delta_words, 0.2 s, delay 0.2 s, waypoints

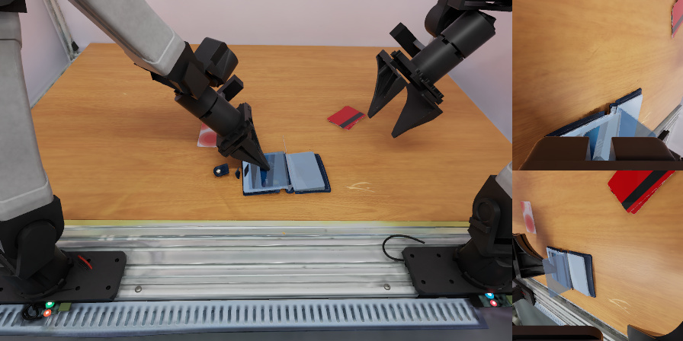R 236 315 434, -60 80 -6, 80 60 -1, 67. L 25 399 405, 70 71 -2, 71 -70 10, 0. Camera 425, 2 71 70, 100 -2 0

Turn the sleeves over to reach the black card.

R right 2 up 1 away 9 tipaway 2 ccw 2 tipright 2 close 1 L right 45 up 32 away 15 tipaway 3 ccw 1 tipleft 4
